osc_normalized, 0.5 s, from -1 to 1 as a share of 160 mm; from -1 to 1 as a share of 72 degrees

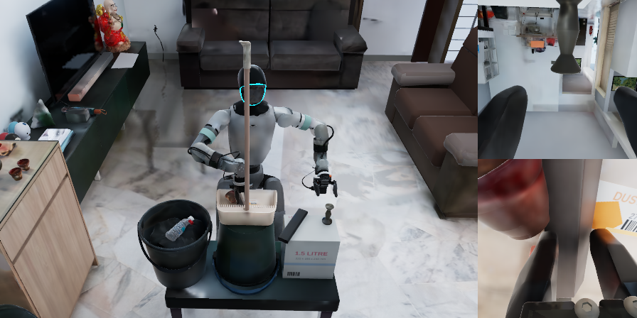R 250 -71 774, 19 4 -98, -15 99 2, 22. L 260 294 793, 97 -13 -19, 13 99 -1, 67. Camera 1514 -216 1900, -81 8 -58, 10 99 0

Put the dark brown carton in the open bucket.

[-0.109, 0.073, 0.110, -0.005, 0.002, 0.008, 1.00, 0.000, 0.000, 0.000, 0.000, 0.000, 0.000, -0.78]
